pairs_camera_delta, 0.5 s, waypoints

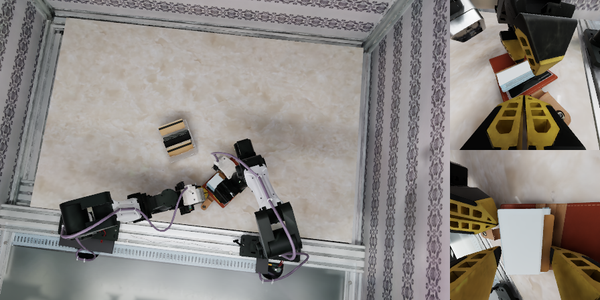R 4 131 1417, -46 37 81, 60 -53 59, 69. L -69 146 1415, 84 -14 52, 26 95 -17, 0. Camera 1451, 0 -18 -98

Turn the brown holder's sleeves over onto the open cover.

R: position x=+0 y=+8 z=-1 rotation rx=-2.1 ry=-0.4 rz=+0.0 grip=-3 | L: position x=+1 y=+1 z=+2 rotation rx=-0.2 ry=+0.1 rz=-0.4
